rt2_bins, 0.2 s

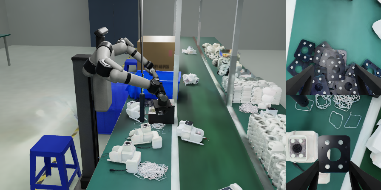R 393 -219 191, -13 39 -91, 95 31 0, 44. L 338 333 118, 6 -53 -85, -99 -11 0, 59. Camera 440 -1755 870, -9 93 -34, 99 10 0

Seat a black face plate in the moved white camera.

0 123 126 124 118 127 130 148 127 132 118 138 129 128 88
